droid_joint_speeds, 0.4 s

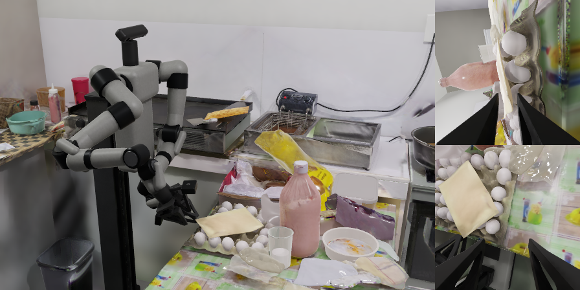R joints 34 58 50 -129 64 70 -25, 359 -372 163, 50 34 -79, 17 -94 -30, 55. L joints 2 -10 -88 -63 -61 68 19, 324 -212 67, 94 -26 -24, -20 16 -97, 24. Camera 898 -1602 888, -31 89 -34, 94 33 0

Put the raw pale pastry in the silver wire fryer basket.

[0.00, 0.00, 0.00, 0.00, 0.00, 0.00, 0.00, 0.38, 0.30, -0.28, 0.55, 0.39, -0.62, -0.21, 0.02, 0.73]
